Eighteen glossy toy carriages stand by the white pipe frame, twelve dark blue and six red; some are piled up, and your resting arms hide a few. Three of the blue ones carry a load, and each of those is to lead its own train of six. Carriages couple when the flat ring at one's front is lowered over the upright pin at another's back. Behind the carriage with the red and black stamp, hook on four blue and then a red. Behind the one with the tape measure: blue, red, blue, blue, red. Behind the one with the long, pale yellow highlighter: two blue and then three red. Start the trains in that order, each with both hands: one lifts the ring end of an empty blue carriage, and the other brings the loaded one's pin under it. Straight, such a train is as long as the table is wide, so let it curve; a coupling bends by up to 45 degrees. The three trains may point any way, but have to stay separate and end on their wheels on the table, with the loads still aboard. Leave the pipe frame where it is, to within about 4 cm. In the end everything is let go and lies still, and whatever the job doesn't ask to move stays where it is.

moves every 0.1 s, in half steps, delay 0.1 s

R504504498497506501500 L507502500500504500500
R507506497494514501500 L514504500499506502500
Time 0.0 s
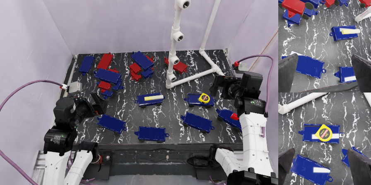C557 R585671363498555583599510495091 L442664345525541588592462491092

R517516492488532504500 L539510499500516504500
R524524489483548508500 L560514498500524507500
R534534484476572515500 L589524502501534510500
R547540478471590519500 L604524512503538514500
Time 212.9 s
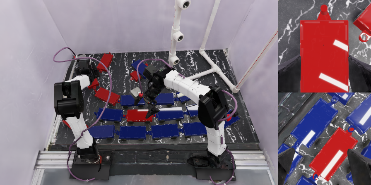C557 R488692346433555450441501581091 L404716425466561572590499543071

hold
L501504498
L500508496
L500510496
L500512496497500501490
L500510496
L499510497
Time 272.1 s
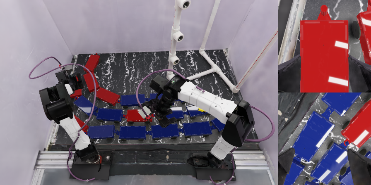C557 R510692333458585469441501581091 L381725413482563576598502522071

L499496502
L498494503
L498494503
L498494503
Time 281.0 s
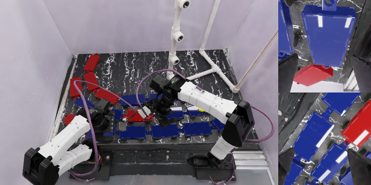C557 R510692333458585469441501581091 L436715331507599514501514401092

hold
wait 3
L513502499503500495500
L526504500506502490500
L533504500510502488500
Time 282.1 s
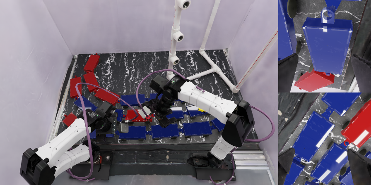C557 R510692333458585469441501581091 L440716331512598519499519402092

L509498501502496494500
L507498500
L507498500
L506498499
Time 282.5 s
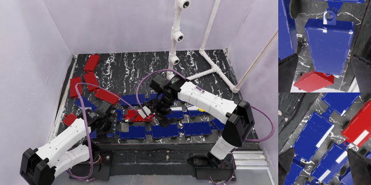C557 R510692333458585469441501581091 L440716331512597520500520402092

L506498499
L506498499
L504500498
hold
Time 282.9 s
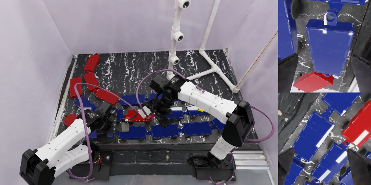C557 R510692333458585469441501581091 L441716331514597520502520402092

hold
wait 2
L500508500495500504500
L498514499490502508500
L497526498485502512500
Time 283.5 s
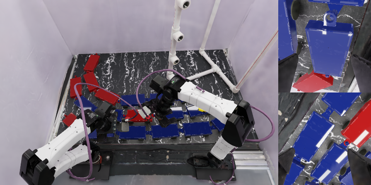C557 R510692333458585469441501581091 L441716331514597519502519402092

L498532496481502514500
L497534498481500514500
L497532498481500514500
L497528498485500512500
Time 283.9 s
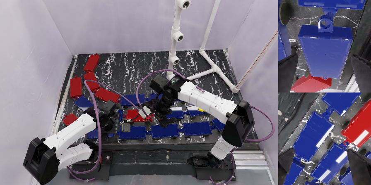C557 R510692333458585469441501581091 L441721330507599510500510400092

L497524498488500511500
L498516499493500507500
L498510499494500506500
L496504500
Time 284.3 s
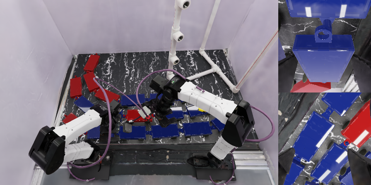C557 R510692333458585469441501581091 L441724330502600503500503400092

L495502497
L494500498
L494498498
L494498498
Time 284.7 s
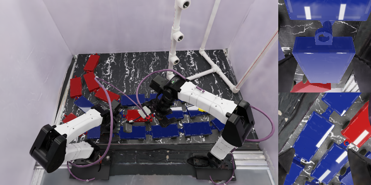C557 R510692333458585469441501581091 L441725330501600502500502400092

L495498497
L497498498
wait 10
L501498503
hold
hold
hold
L501500503503500499467
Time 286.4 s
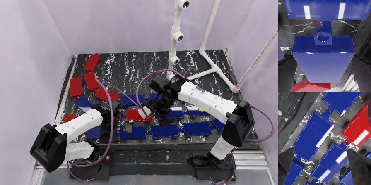C557 R510692333458585469441501581091 L440725330501600501500501400092

L501500503503500499467
L502500501501500498475
L500500500501500498489
L500500500501500498489
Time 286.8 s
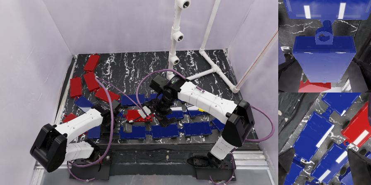C557 R510692333458585469441501581091 L440725330500600501500501400071

L502500501501502498489
hold
hold
L500500500
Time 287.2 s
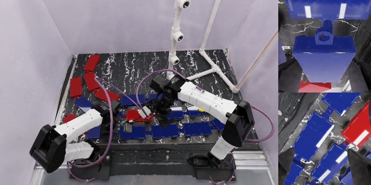C557 R510692333458585469441501581091 L440725330501600502500502400071

L502498501501500498490
L503494502504500498490
L504492505506500494490
L504492505506500494490
L502494504505500496490
hold
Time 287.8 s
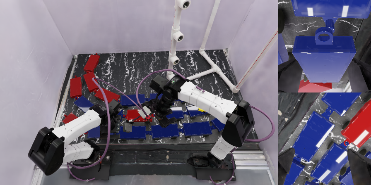C557 R510692333458585469441501581091 L441724331503600505500505400071

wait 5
L497502493497500505490
L493504488494500510490
L491506487491500513490
L490506486493500515490
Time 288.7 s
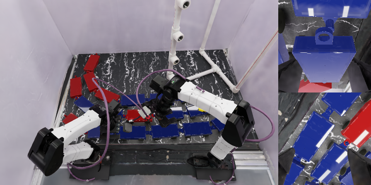C557 R510692333458585469441501581091 L441724330503600505499505400071

L491502492495498511490
L493498496499496509490
L492498497498494506490
L494498498498494506490
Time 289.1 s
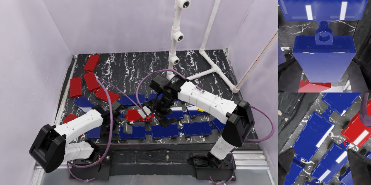C557 R510692333458585469441501581091 L441725329500600502497502400071

L494496498498494506490
L494496498500494504490
L496496500500496504490
L497496501
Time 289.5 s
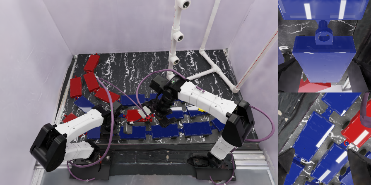C557 R510692333458585469441501581091 L440725329498600501498501400071

hold
hold
hold
hold
